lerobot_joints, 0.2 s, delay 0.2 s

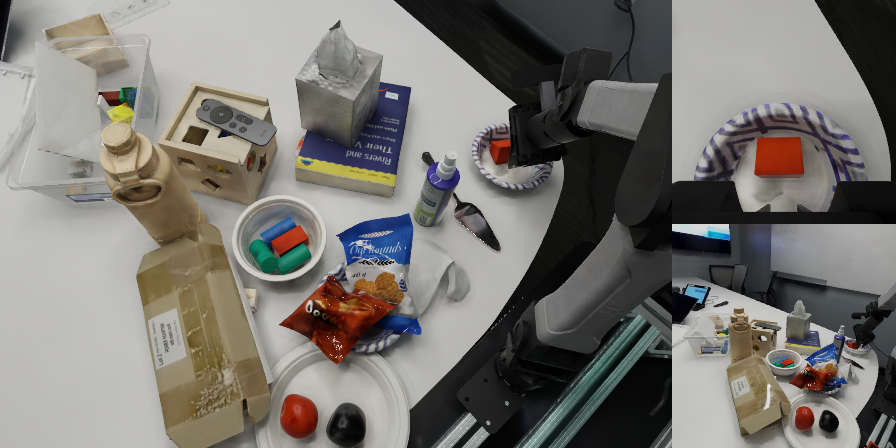R joints -53 103 59 -20 -11 -20, 235 -285 38, 41 -23 -88, -51 -86 -1, 21. Camera 102 268 701, 34 -29 -89, -64 -77 0
{"j1.pos": -53.1, "j2.pos": 102.9, "j3.pos": 59.3, "j4.pos": -20.0, "j5.pos": -10.7, "j6.pos": -19.7, "grip.pos": 28}

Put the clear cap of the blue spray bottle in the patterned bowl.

{"j1.pos": -53.4, "j2.pos": 104.5, "j3.pos": 56.8, "j4.pos": -15.6, "j5.pos": -11.4, "j6.pos": -20.4, "grip.pos": 14}
